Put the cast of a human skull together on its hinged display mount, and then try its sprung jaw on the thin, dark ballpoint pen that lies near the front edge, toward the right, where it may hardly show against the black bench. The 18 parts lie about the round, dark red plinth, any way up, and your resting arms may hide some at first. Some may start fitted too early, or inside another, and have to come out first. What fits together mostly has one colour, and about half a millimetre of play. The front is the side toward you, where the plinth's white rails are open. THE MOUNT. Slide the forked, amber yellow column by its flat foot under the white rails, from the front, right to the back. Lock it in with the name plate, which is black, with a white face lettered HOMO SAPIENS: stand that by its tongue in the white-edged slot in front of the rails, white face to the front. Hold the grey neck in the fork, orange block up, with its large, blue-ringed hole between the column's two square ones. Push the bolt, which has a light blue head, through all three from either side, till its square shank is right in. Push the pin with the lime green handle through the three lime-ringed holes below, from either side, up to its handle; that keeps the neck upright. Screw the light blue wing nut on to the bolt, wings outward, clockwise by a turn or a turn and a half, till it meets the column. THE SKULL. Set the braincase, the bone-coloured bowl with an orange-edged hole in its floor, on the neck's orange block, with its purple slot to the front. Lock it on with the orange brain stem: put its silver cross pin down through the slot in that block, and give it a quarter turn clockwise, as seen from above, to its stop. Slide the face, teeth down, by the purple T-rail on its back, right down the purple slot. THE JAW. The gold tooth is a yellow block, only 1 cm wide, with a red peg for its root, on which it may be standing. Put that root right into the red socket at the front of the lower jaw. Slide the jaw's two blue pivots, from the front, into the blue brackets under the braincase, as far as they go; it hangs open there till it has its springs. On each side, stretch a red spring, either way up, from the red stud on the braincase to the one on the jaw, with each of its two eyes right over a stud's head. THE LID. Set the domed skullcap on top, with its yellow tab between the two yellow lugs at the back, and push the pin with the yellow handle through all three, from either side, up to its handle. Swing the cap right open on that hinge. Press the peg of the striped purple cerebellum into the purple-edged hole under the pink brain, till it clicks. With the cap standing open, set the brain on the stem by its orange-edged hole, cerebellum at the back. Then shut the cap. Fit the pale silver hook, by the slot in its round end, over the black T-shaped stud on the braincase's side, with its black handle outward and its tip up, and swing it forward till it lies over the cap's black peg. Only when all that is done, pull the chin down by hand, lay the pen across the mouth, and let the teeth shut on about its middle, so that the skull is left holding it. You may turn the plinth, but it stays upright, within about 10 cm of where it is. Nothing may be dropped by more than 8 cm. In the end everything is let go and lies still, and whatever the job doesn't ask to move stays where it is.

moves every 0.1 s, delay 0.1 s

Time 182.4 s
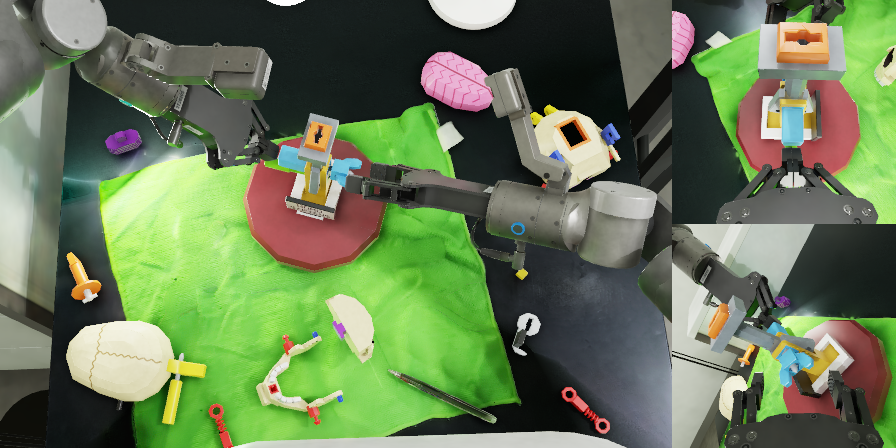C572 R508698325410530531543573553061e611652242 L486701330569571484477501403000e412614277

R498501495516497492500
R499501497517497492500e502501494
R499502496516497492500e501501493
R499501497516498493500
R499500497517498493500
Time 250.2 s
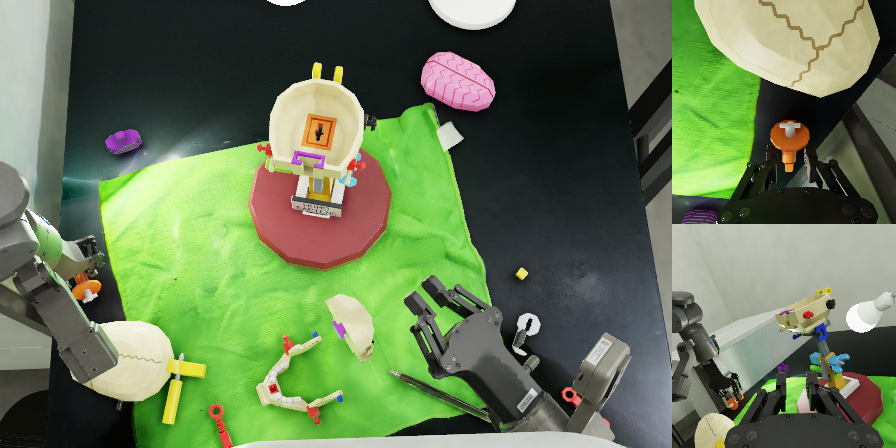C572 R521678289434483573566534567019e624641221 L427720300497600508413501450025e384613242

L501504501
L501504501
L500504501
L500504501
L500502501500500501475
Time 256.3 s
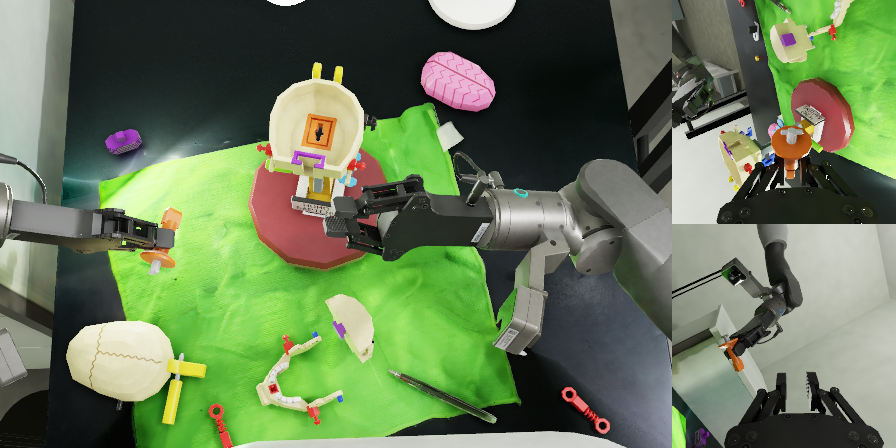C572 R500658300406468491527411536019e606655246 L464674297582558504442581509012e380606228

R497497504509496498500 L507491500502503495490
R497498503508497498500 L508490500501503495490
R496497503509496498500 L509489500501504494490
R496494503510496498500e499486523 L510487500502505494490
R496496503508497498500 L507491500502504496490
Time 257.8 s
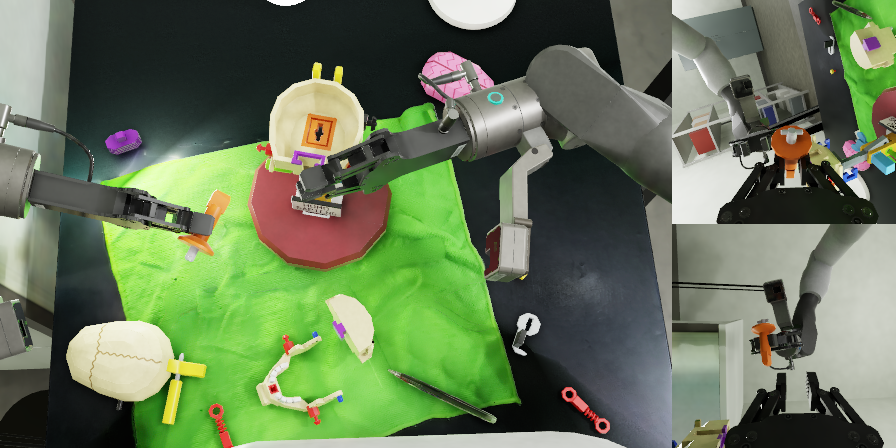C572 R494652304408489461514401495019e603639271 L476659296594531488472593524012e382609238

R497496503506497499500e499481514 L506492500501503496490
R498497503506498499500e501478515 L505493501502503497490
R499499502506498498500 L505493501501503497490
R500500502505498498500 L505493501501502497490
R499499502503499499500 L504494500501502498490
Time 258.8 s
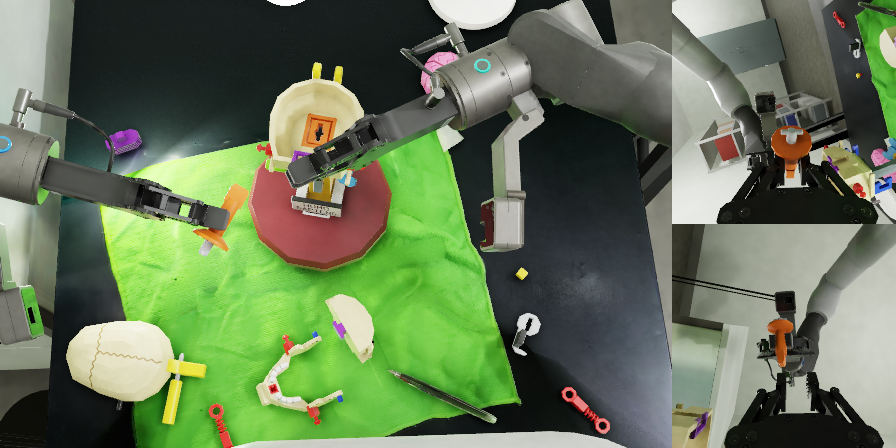C572 R492650305411499454511403480019e601627279 L480654295596523481483595527012e384611242

R499499502503499499500e499488506 L503496500e501494507
R499498502503499499500e498486507 L503497500501501499490
R500500501503499499500 L503496500501501498490
R499499501503499500500 L503496500500502498490
R499499501503499500500 L503497500500502498490
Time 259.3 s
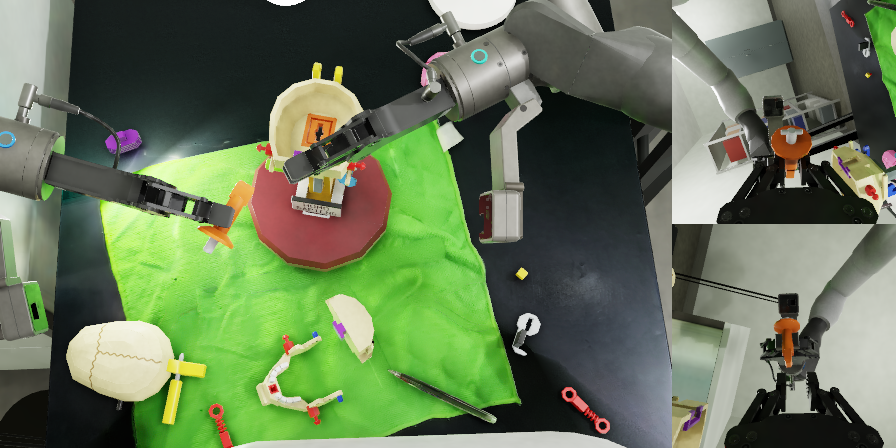C572 R491649305412502452511404475019e601623282 L481652295596520479486595528012e384609244

R499498502503499499500e497489506 L503497500
R499499502e497487506 L503497499501501498490
R499499502503499499500 L503496500501502498490
L502498500e501495505
Le500494503
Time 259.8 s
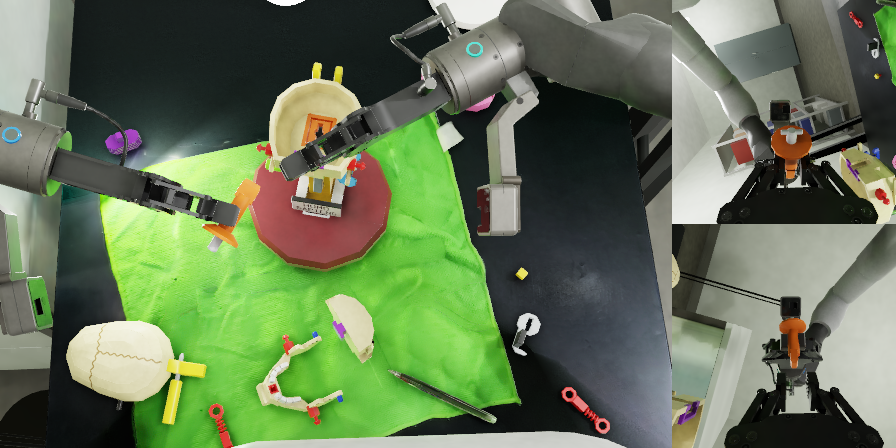C572 R491649306413505451510405471019e600620283 L483650295596517477490595529012e385610246

hold
hold
hold
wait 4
R497500498
R494501496
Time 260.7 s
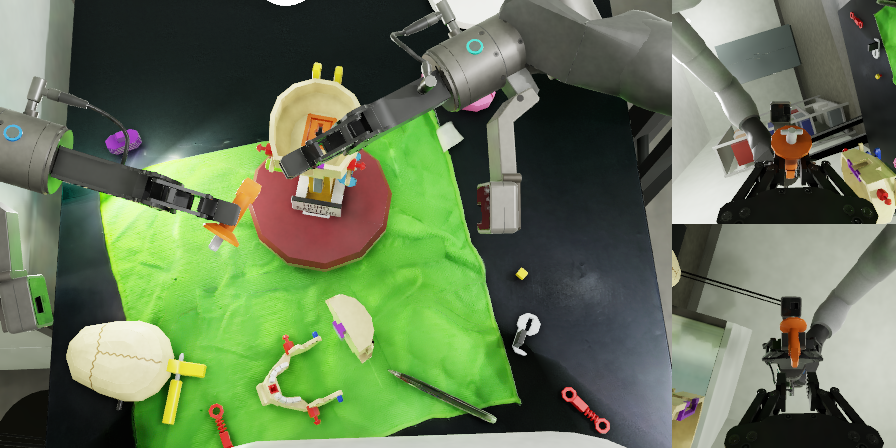C572 R490649306413506451510405471019e600620284 L483650295596517476490595529013e385608247

R493500494499500500500
R494500494
R495500495
R495500496e498493503
R495499496e498492503
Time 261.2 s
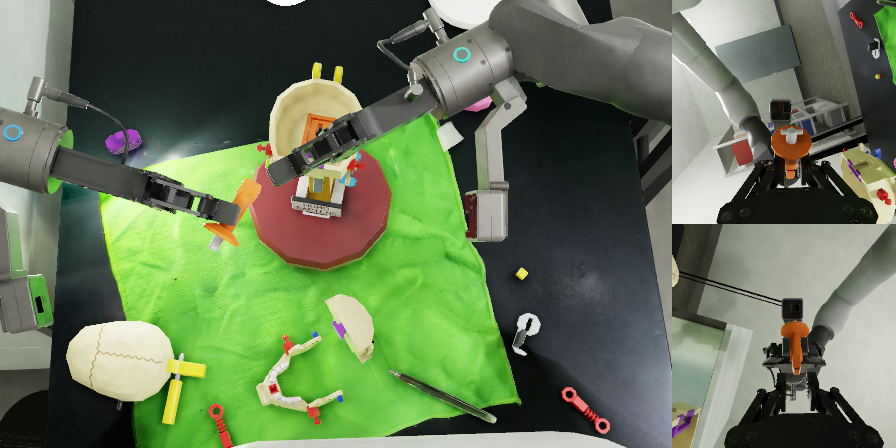C572 R488649304413506452510405471019e599620284 L483650295596517476490595529013e385608247

R496500496
R496501496
R496500497
R496500497
R496500497
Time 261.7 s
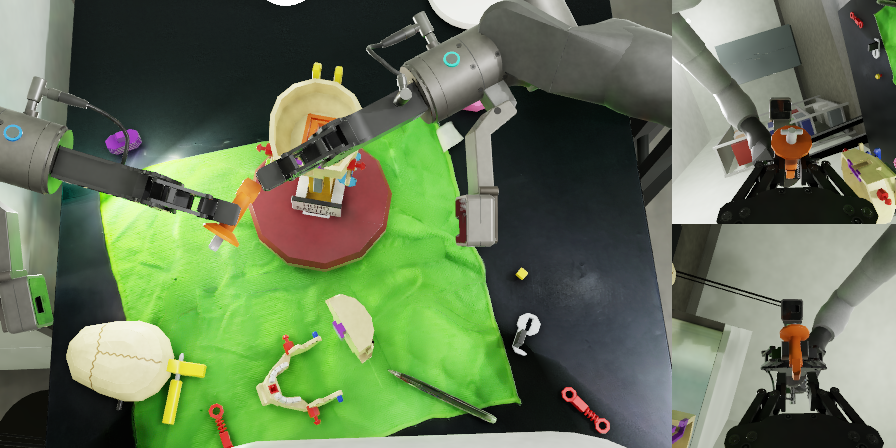C572 R486649303413506451509405471019e598618285 L483650295596517476490595529013e385608247

R497500497e499494502
R497500497e499493503
R497501496
R496501496
R496500497
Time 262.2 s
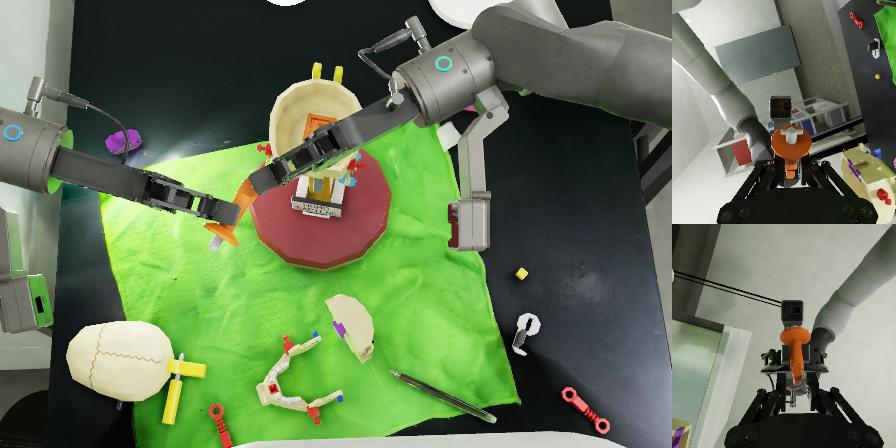C572 R484649302413506451510405471019e598617286 L483650295596517476490595529013e385608247

R496500497
R497500497
R498500497499500499481
R499500498499500499481
R500500499500500500489
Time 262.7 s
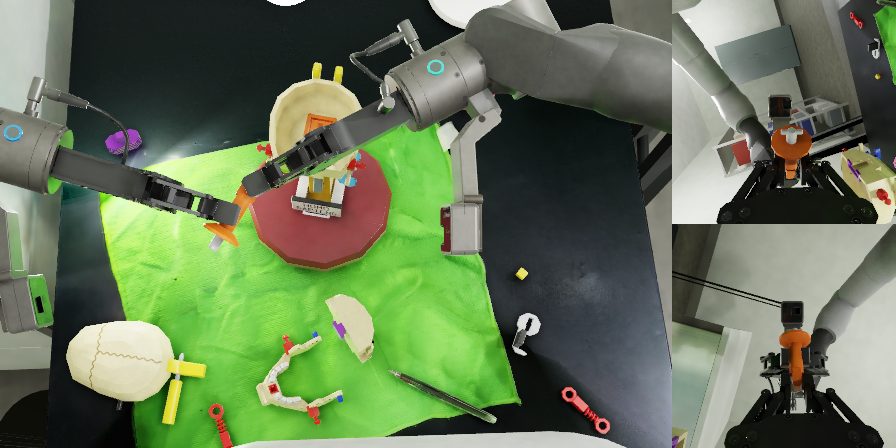C572 R483649302413506451509405472012e597617286 L483650295596517476490595529013e385608247

R500500499500500500494
R500500499500500500494
R500500499500500500494
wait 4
L500500500500500500515
L500500501500500500515
L494499502500500500512
L488499503
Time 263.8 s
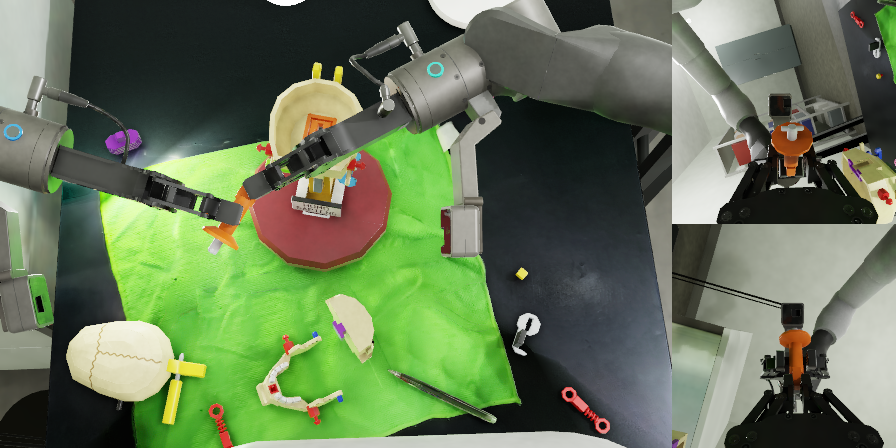C572 R483649301413506451509405472007e597617286 L483650295596517476491595529024e385608247

L484500504
L487500503
Re498494502 L488504501496497501500
Re498493503 L486507500492496502500
L486509499492495502500
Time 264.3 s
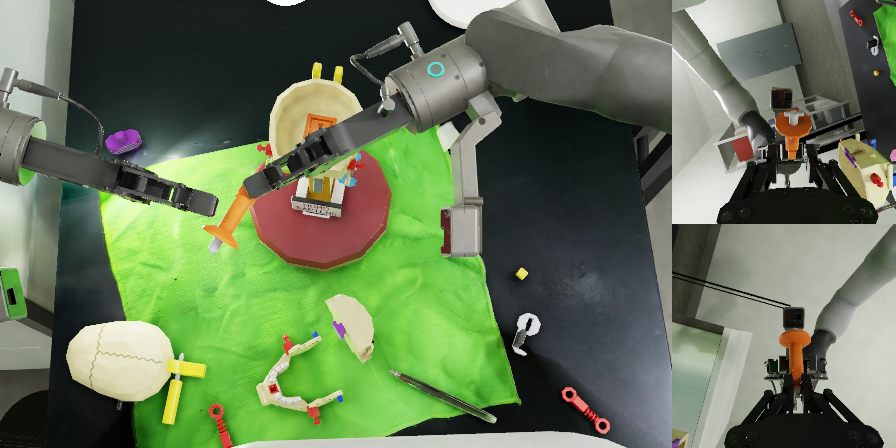C572 R483649301413506452509404472007e597616286 L477649297596516478490596526025e384608245

R502499505506500497494 L490511497489494502500
R504500509512499495494 L494515494486493503500
R504497509511499496494 L497514494489494502500
R503498508510500495494 L499514493492492500500
R504500508512500494494 L501515492494490499500e495495484
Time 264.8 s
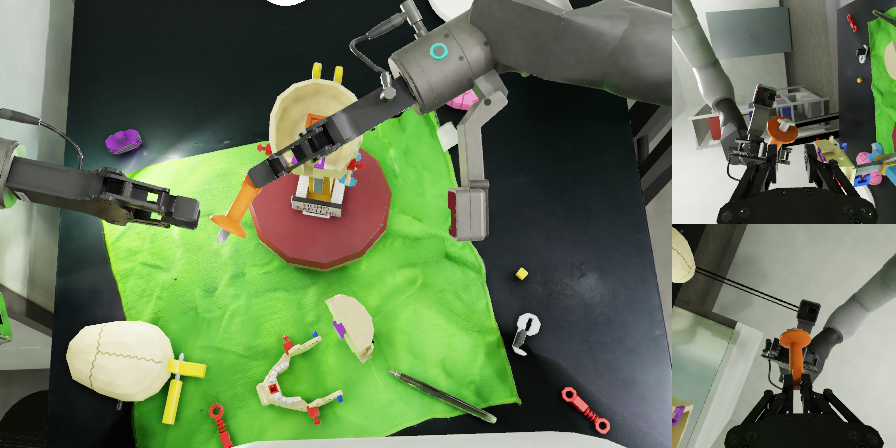C572 R484650304414519452503409460007e598611287 L474653296598516486485599508025e383608240

R505498508512499495494 L501516491494490499500e496495484
R505498509512499495494 L501515492493489499507
R505499510513499494494 L501515493493487499507
R504498508511500495494 L501514493493490500500
R504498507511500495494 L502514492491492500507
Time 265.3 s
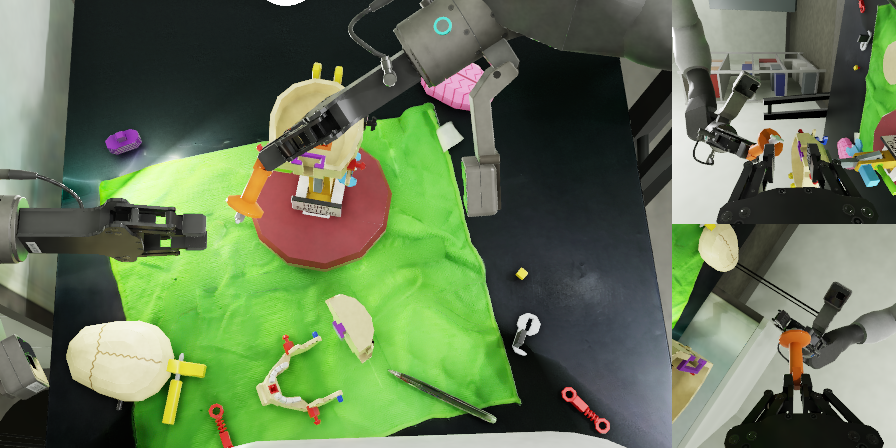C572 R486650308417536457494418443007e599605287 L474659295599513504487599496031e381606233

R505499508512499495494 L502515492488492500506
R504498508511499495494 L501515491489494500500
R504499509511499495494 L501514491488495501507
R505499509513499494494 L502515492486495502507
R505499508511499495494 L502513491488496502505
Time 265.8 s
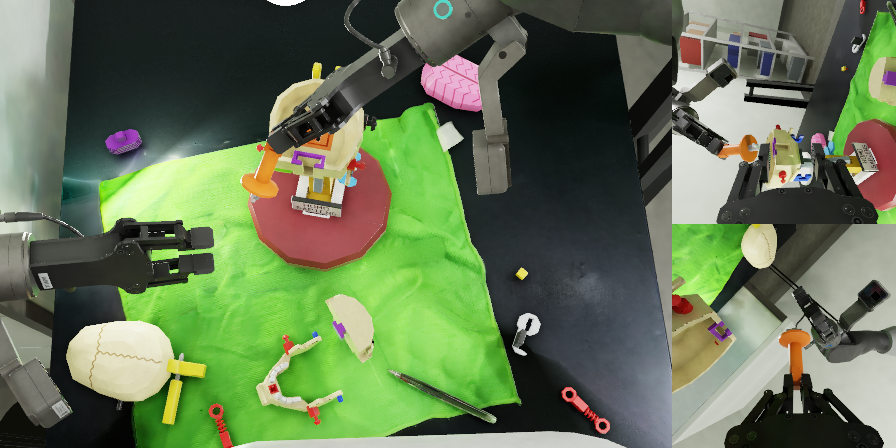C572 R488650313423554466486434426007e600599286 L475666292597517515488596474040e380606228

R505498507511499495494 L502513491488496501507
R505500509513499494494e500480498 L501514492486495501507
R504499507510499495494e499482499 L501513492488496502505
R505500507510498494494 L501513492488495502507
R506501508513498493494 L502514492486493502506
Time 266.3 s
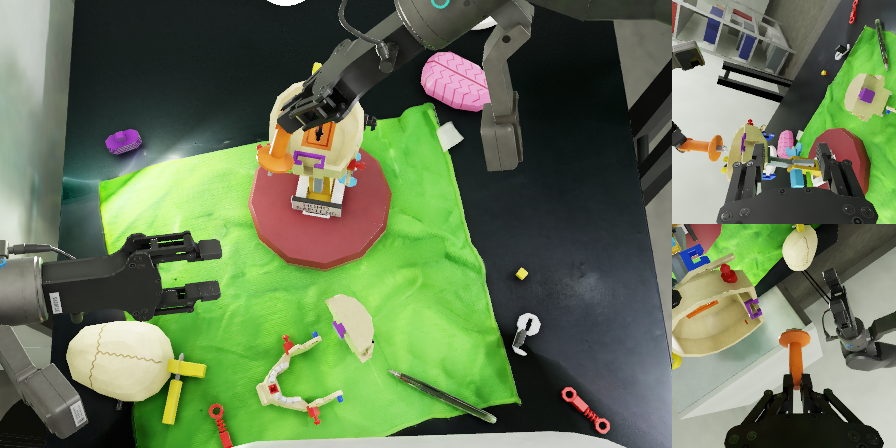C572 R490650317429566476482450415007e600592286 L476671290596523519488589455049e379605226

R504500506511499495494 L502512492489495501500
R504500506510499495494 L502512492489496501508
R506501509512499493494 L501515492486494501507
R504500507510498494494 L501512492489495501505
R504501505511498495494 L502512491488495501507
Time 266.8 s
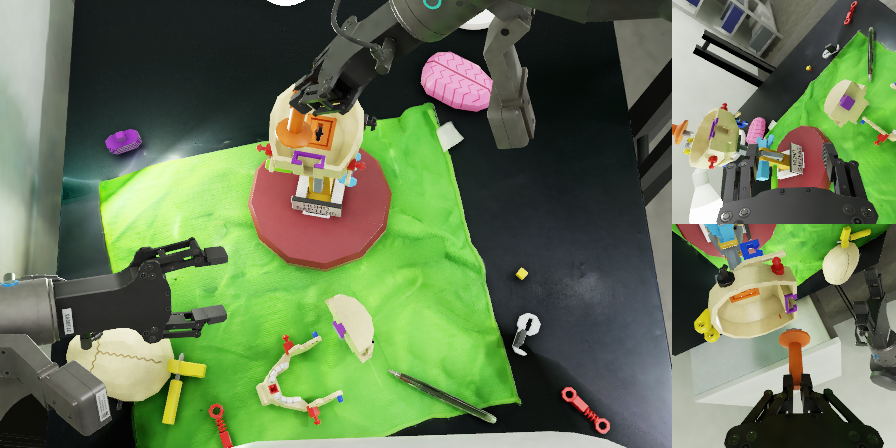C572 R493650322438578491478471407007e600587285 L476677288592530524492576436060e379605224

R506503508513498494494 L502514492485494500506
R505501505510498495494 L502512492488496500500
R504504506510498494494 L502513492488496501507
R505508507512498493494e495486499 L502514491486495500507
R504507504509498494494e496487499 L502511491489497500505
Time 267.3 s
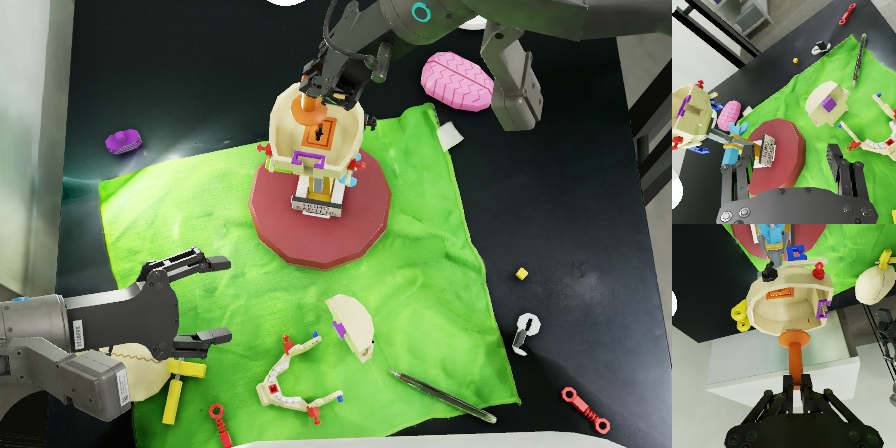C572 R495651327447585507479495402008e599584285 L477683285589537525499558419069e379605223

R503509501503499497494 L502509493491498501500
R502512500 L502509494490497500500
R502515499 L502509494491497500500
R502514499500500499494 L502509493492498500500
R501510498 L502506494494499500500
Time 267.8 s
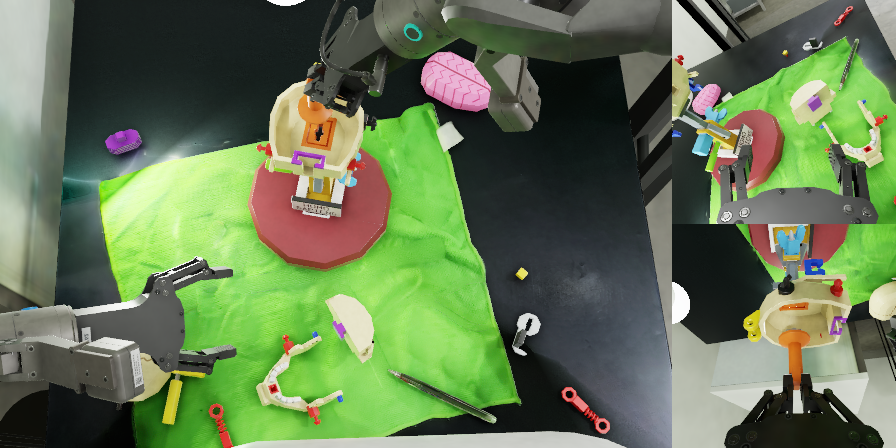C572 R496656329450586512480502402008e598583285 L477687283587542524504544410072e379605224

R500509497 L501506495494499501500
R501509498 L501506495494499500500
R502510498 L502505495494499500500
R501509498 L501506495494498500500e500504497
R501509498 L501505496495499500500e500504497
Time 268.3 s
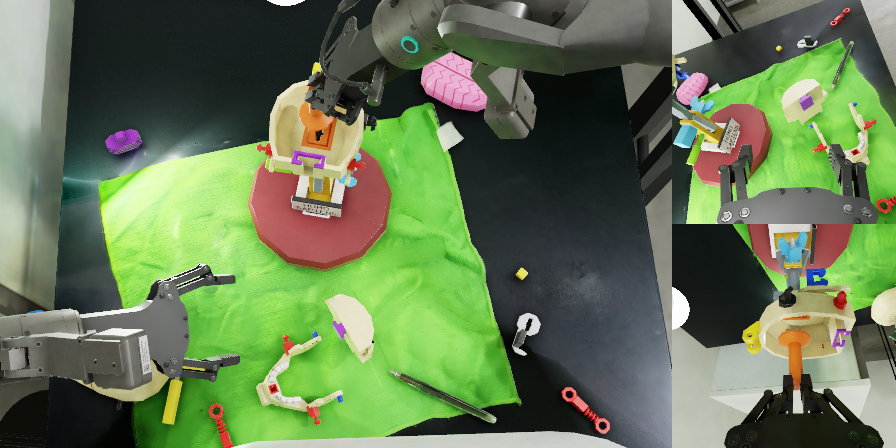C572 R496659329451586512480502402008e598584285 L478689282587545522506535407072e379606224

R501508498 L500505496496499500500
R501508498 L500505496496499501500
R501507498 L500505497496499501500
R501506498 L501503497
R501504498 L501503497497499500500
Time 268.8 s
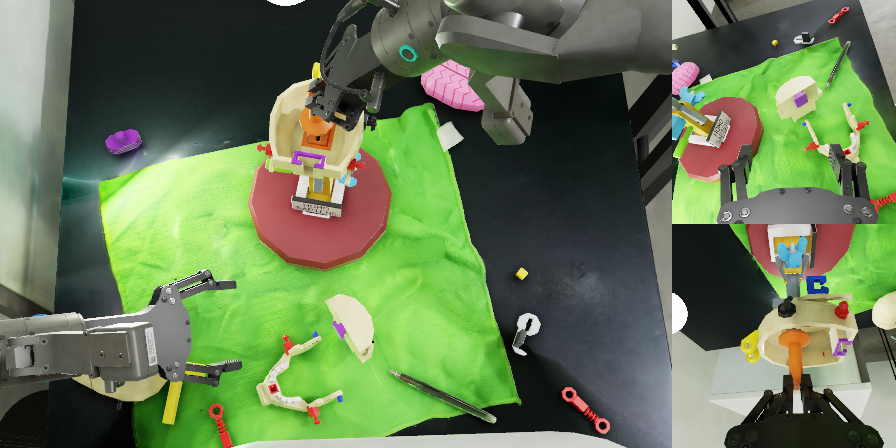C572 R496661329451586512480502402008e597585286 L478691281586547521508529405072e379607224

R501503498 L500504497496499500500
R501502499 L501505496495499500500
R501502498 L501505496495499500500
L500506496495499500500
L500506496495499500500
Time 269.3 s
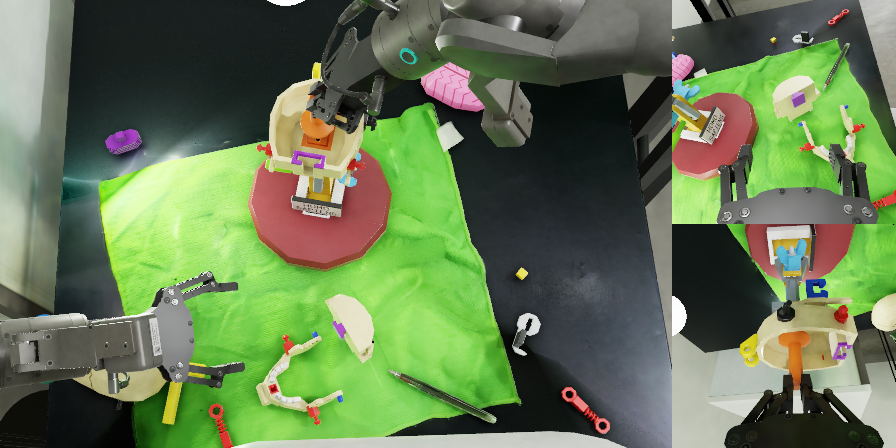C572 R496662328451586511480502402008e597585286 L478692281585548520510523403072e379607224

L500506495496498501500
L500506495496498501500
L501505495495499500500
L500504496497500500500
L499503498
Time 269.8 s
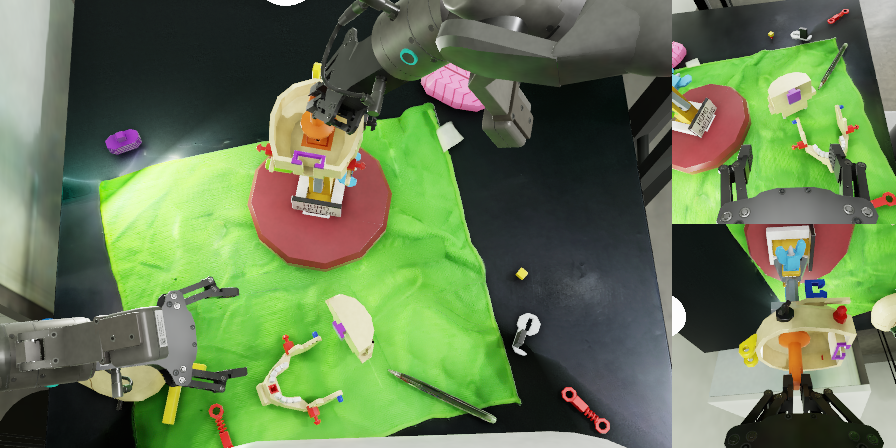C572 R496662328451586511480502402008e597585286 L478694280585550519513516402072e379607225

L499502498
L499502498
L499502498
L499502498
hold
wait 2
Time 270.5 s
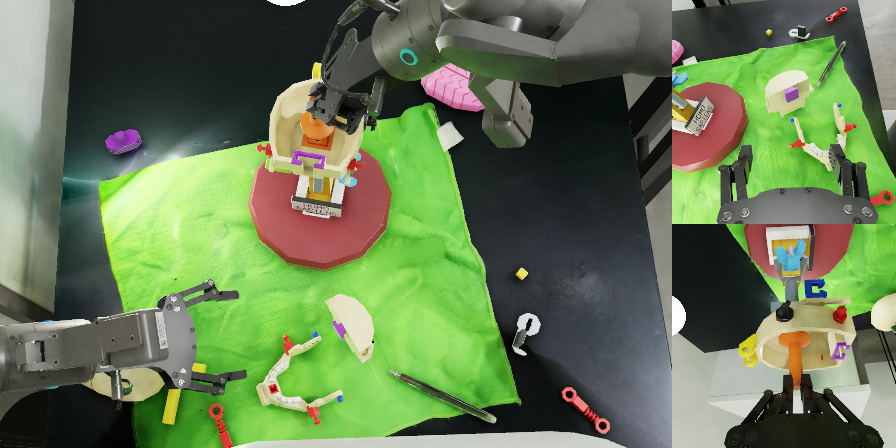C572 R496663328451586511481502402008e597585286 L478695279584550519513516402072e379608225

hold
R501501500
hold
R501502501
R501502501
R501503501
R501503501
R501504501
R500504501
R501504501
R500504501
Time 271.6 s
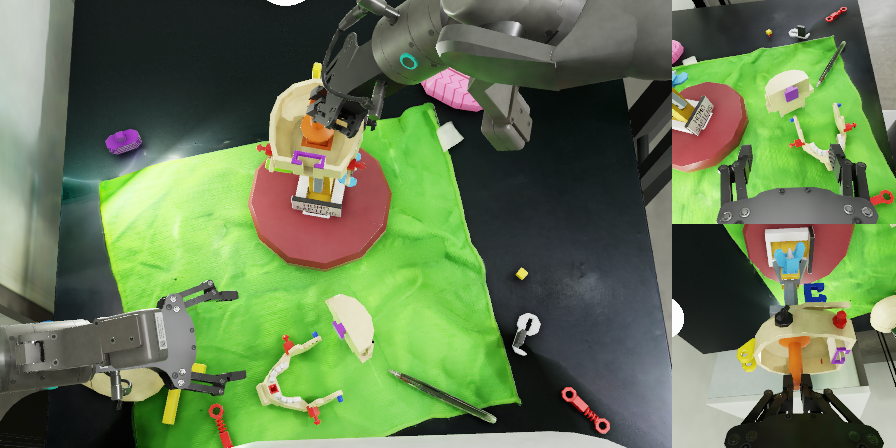C572 R496664328451586511481501402008e597586286 L478695279584550519513516402072e379608225

R500505501
R500506501
R501506501
R501506501
R500505501
